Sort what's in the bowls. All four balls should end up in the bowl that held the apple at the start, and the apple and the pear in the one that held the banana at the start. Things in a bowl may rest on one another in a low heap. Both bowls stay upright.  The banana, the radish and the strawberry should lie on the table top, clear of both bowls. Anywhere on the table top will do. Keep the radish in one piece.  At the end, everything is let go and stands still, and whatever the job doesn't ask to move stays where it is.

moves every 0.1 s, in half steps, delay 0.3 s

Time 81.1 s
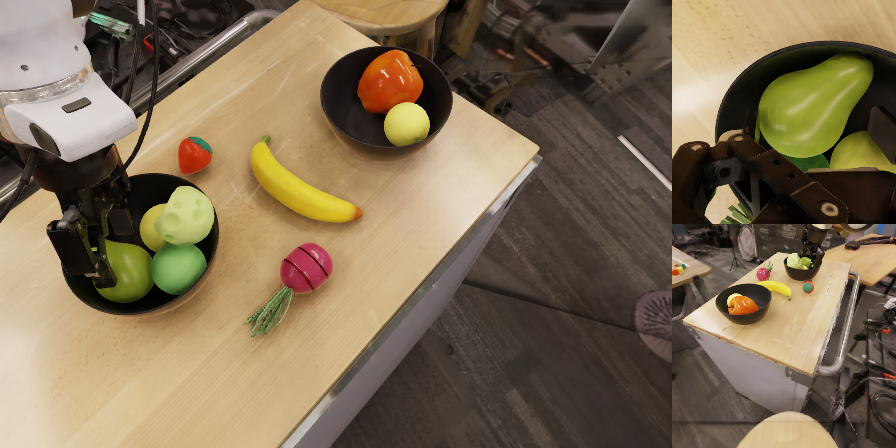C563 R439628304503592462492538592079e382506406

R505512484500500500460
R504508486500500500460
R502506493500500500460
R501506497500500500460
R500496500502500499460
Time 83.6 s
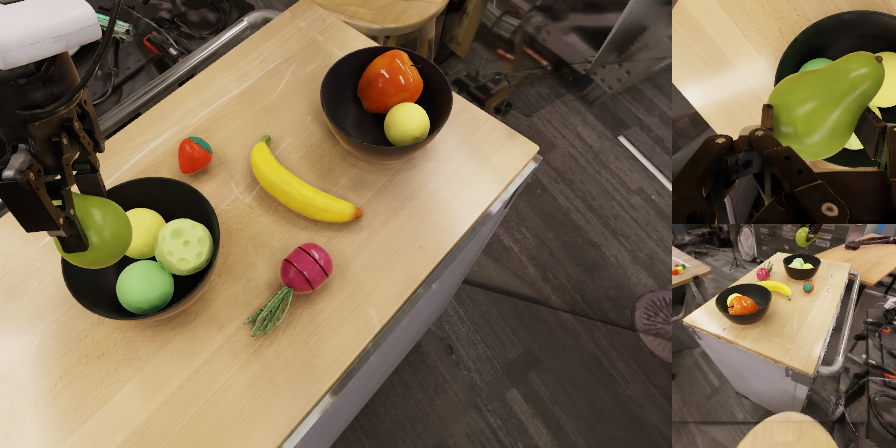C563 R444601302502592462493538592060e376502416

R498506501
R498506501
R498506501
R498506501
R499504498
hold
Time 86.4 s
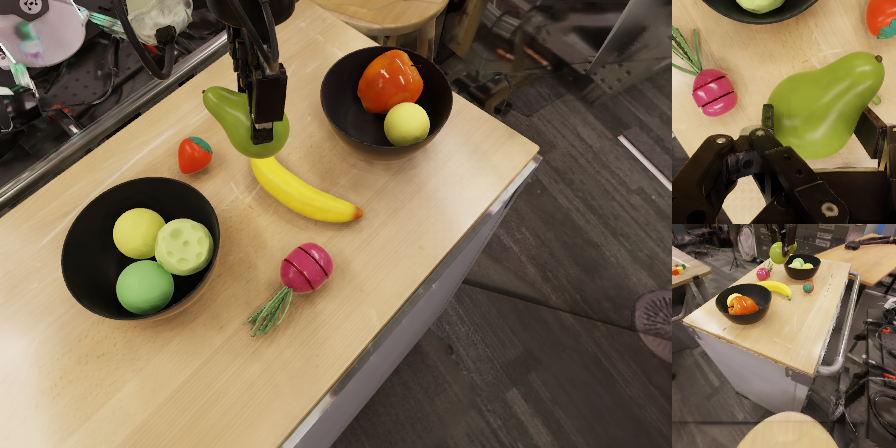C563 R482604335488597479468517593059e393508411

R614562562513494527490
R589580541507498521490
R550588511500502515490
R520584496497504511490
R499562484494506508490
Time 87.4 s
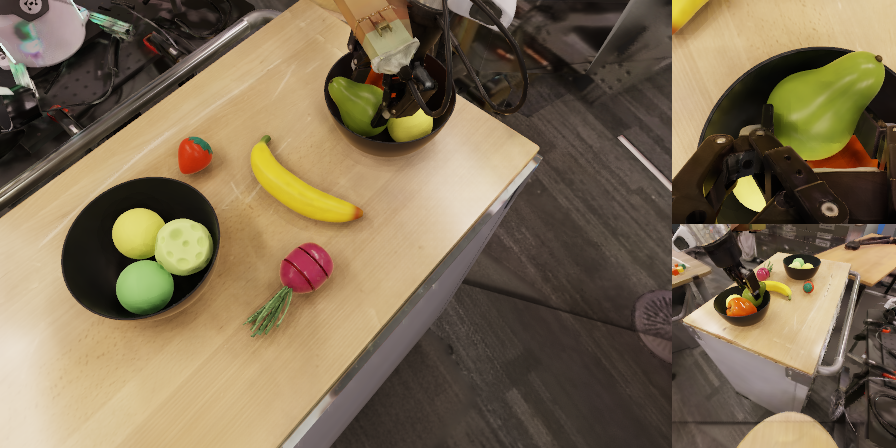C563 R510626356469595491456494590059e422530402

R493506490490504503514
R491502490490504503512
R491502490490504503512
R491502490490504503506
R498490494492502502500
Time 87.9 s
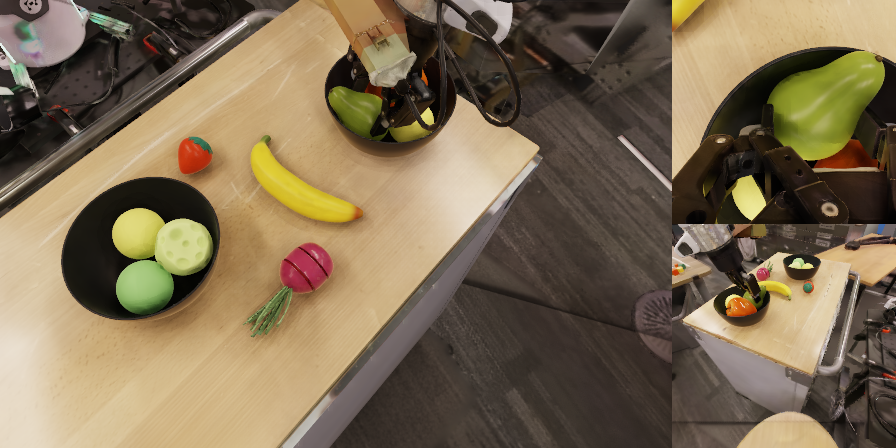C563 R509628355470595492456494590062e422531401

R504476501
R519446507
R530418507
R532412509500506500500
R533418506500510500500
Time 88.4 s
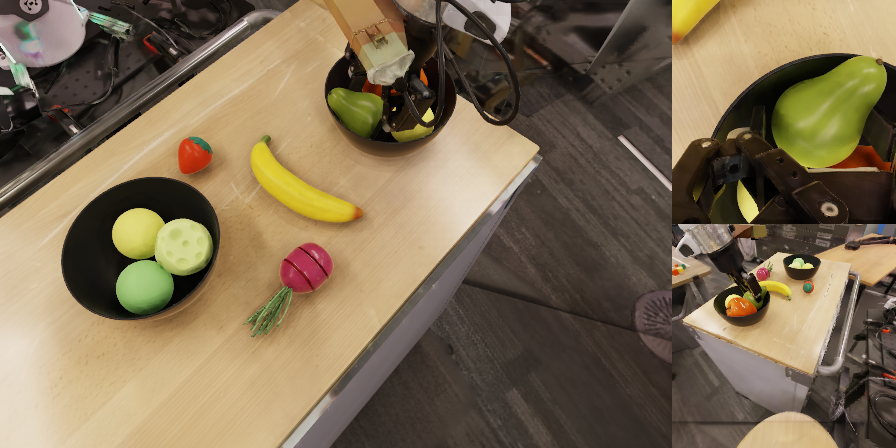C563 R509628354469594489457497590071e422531401

R529442505503536495500
R525464507505560488500
R525480507507578483500
R523486505507586481500
R525486505504588480500
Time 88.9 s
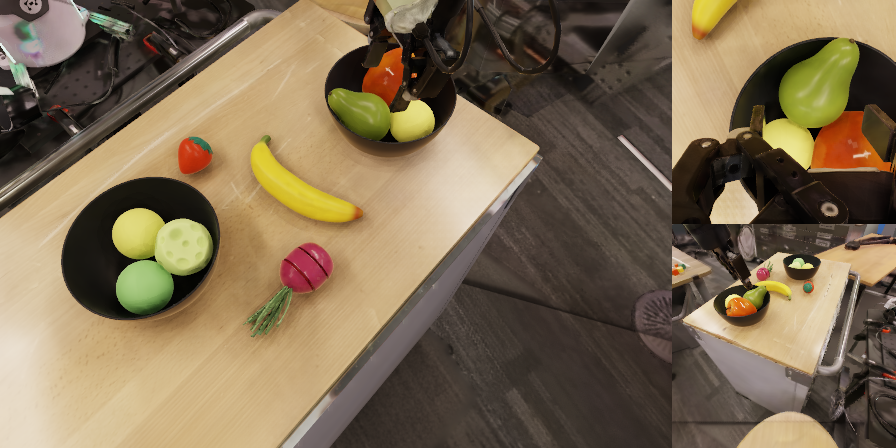C563 R514615354471595488465501594071e423531403

R528484503501588479500
R529482505499588477500
R525478507495590478500
R518478509494586481500
R511480513493580485500
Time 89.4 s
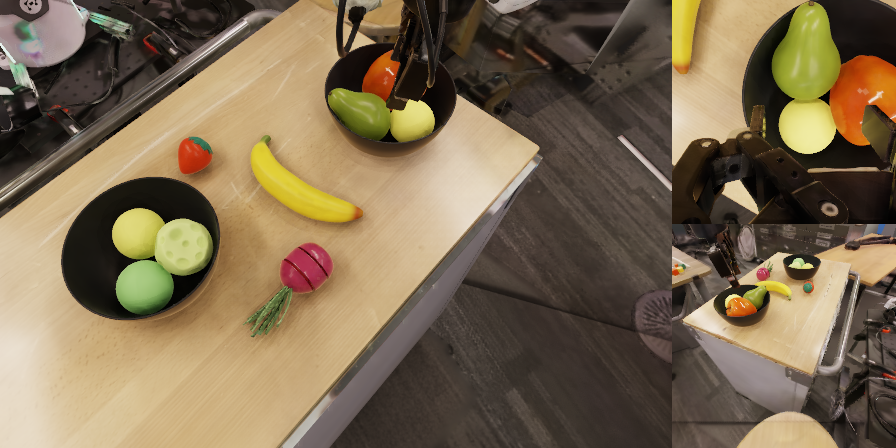C563 R520613353483598501524503597071e422531401

R501484516497554490500
R496488520500530494500
R492490520503514497500
R490492516504508499500
R492494515504504499500
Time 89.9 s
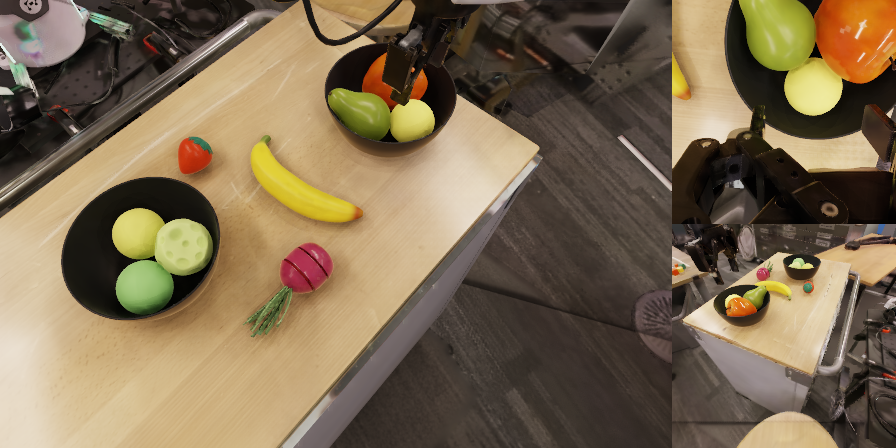C563 R524611352492600500562505578071e420528402

R494494514
R494494514
R495494510
R497496505
hold
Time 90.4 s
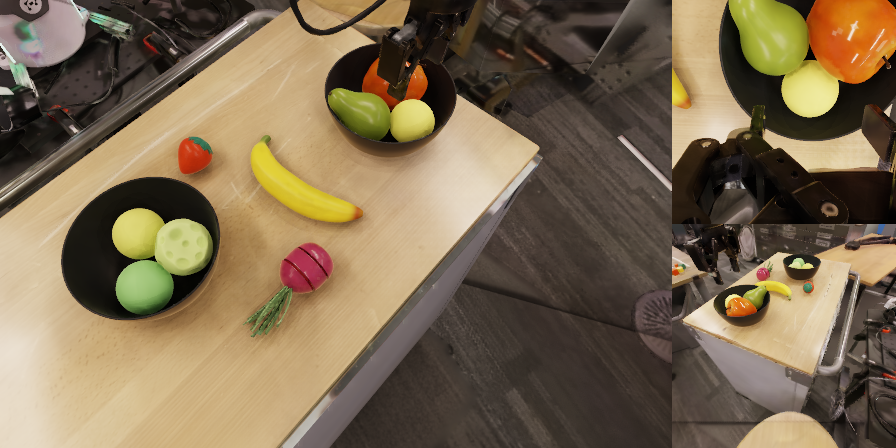C563 R523610354493600501566503575071e419527403

hold
hold
hold
hold
hold
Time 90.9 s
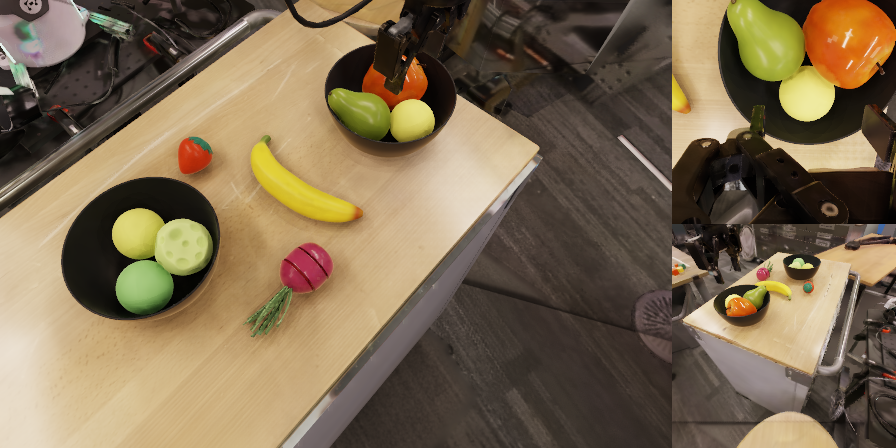C563 R522610354493600502566503575071e419526403

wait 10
R506512498
R510520497
R515548495502500499500
R521570493
R519578494
R516578497
R510562497
R504546499
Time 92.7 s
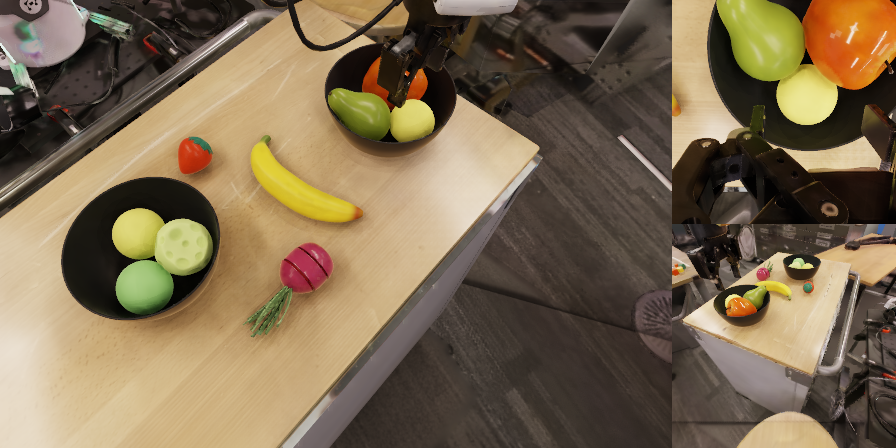C563 R524616354494600502566503575071e420528403

R500536500
R496530501
R494530502
R492528502
R490520503
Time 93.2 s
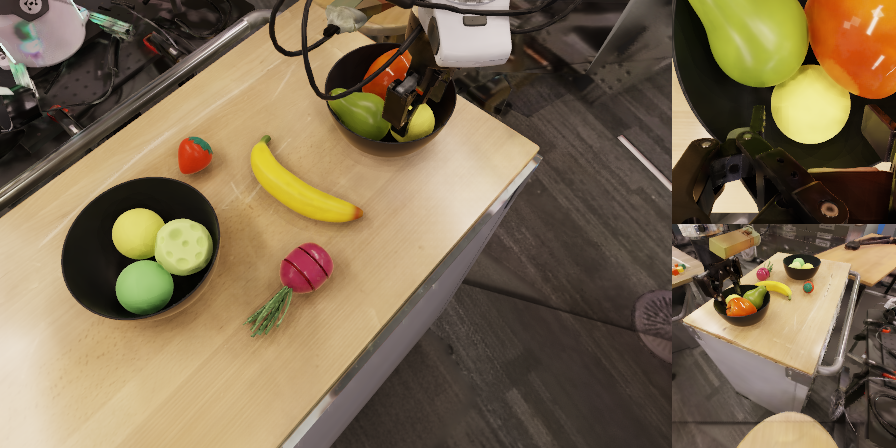C563 R526629353494600503566502575071e424533401

R490512503
R492504502
R492500502
R492500502500502500460
R492500502500502500460
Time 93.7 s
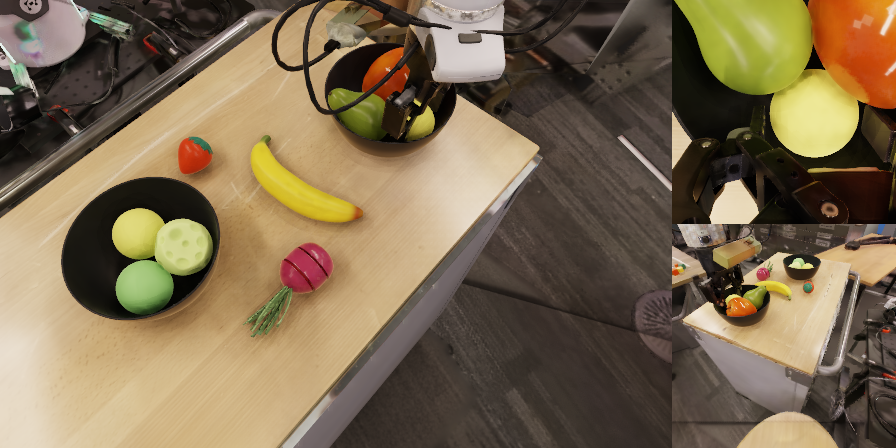C563 R526632353494600503566502575071e424534400

R492498502500502500460
R493496504500502500460
R493496504500502500460
R495496504500502500460
R496488499500502500460
